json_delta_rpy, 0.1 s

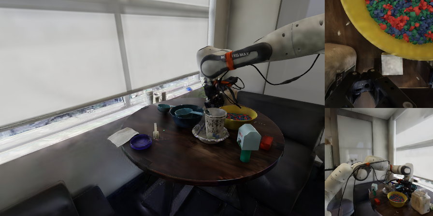R 678 -111 23, -22 -10 -97, -1 99 -10, 61. Camera 307 623 401, 68 -62 -39, -69 -72 -6

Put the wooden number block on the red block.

{"arm": {"grip": 0.65}}
